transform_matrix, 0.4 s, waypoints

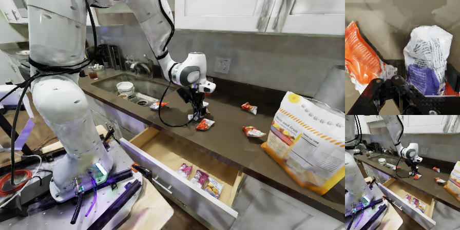R 555 -104 15, 7 -10 -99, 45 89 -6, 63. Camera -8 -485 481, 56 60 -57, 73 -68 0
matrix: -0.893 0.445 0.067 0.555 0.438 0.893 -0.101 -0.104 -0.105 -0.061 -0.993 0.015; gripper: 0.063

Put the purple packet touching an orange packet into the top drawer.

matrix: -0.893 0.447 0.050 0.552 0.442 0.893 -0.085 -0.099 -0.082 -0.054 -0.995 0.022; gripper: 0.007
